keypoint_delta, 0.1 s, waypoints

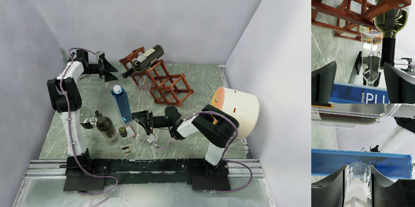R -79 690 337, -99 1 -11, 0 -100 -7, 29. L -206 680 608, 96 17 20, 18 -98 -8, 74. Camera 854, 3 85 52, 100 -4 0

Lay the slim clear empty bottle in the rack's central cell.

R493505505501475502500532507 L500500500502497500499505500
